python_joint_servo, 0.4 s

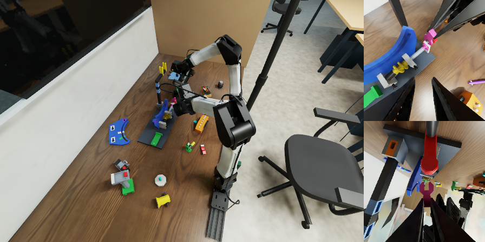R joints -8 108 71 -46 -60 77, 370 -151 125, 17 85 -50, -95 1 -30, 13. L joints -46 99 65 -18 0 -1, 317 -68 114, 44 -44 -78, -70 -71 0, 32. Camera 117 508 782, 19 -59 -79, -95 -31 0
right.servo_j([-0.132, 1.880, 1.234, -0.797, -1.046, 1.352])
right.gripper.move(0.013)
left.servo_j([-0.795, 1.721, 1.127, -0.306, 0.002, -0.017])
left.gripper.move(0.032)

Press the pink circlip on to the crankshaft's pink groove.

right.servo_j([-0.127, 1.942, 1.217, -0.730, -1.070, 1.402])
right.gripper.move(0.000)
